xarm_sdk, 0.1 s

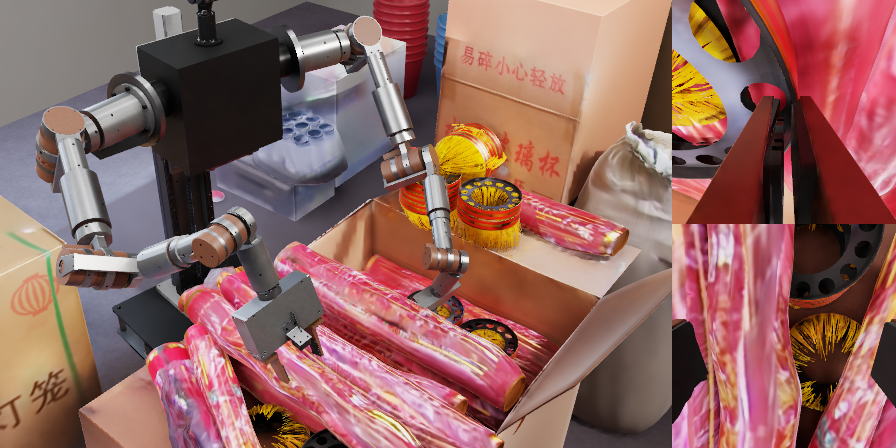R 691 -353 1001, 33 13 -93, 2 -99 -13, 72. L 441 251 589, -44 0 -90, 0 -100 0, 4. Camera 1494 -998 1998, -61 56 -56, 67 74 0
right.set_servo_cartesian([691.3, -352.7, 1001.3, -171.8, -19.2, -1.5])
right.set_gripper_position(850)
left.set_servo_cartesian([440.7, 250.8, 589.2, 180.0, 26.3, 0.2])
left.set_gripper_position(45)

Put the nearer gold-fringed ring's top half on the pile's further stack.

left.set_servo_cartesian([444.6, 249.3, 625.6, 180.1, 26.5, -0.5])
left.set_gripper_position(0)
